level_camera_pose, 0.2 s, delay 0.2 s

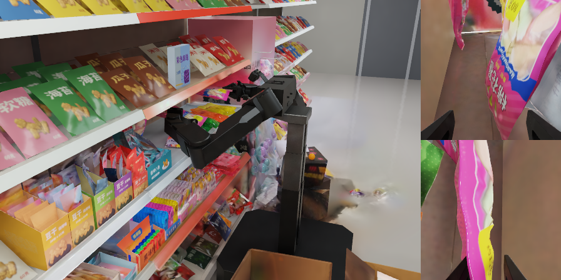R 73 471 2064, -95 -11 -30, 14 -98 -11, 26. L -155 525 1764, 8 6 100, -6 100 -6, 58. Camera 644, 0 34 94, 100 0 0
R518618766405489470514402489026 L461631691508506600494600494058

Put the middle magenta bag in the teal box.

R518618766405490470514402489000 L459633692528518594480597488060
